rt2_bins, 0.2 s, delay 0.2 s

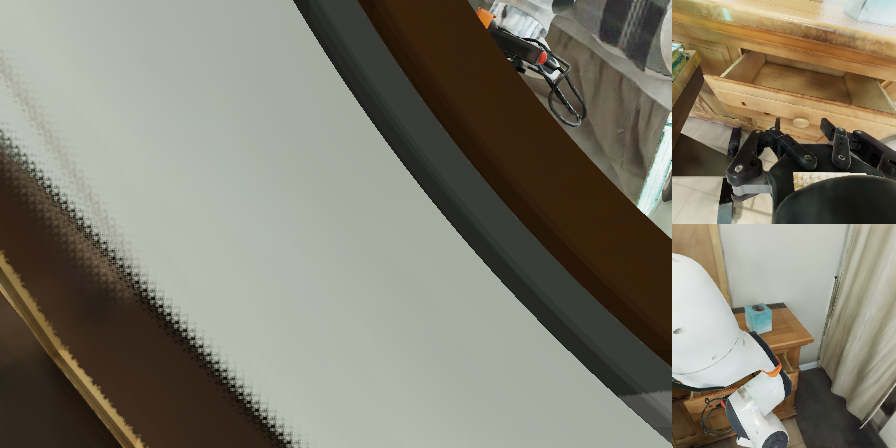R 355 -26 -94, 18 79 -58, 98 -16 10, 72. Camera 92 817 752, 30 -58 -76, -89 -45 0

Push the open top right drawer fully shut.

0 129 128 120 132 130 122 43
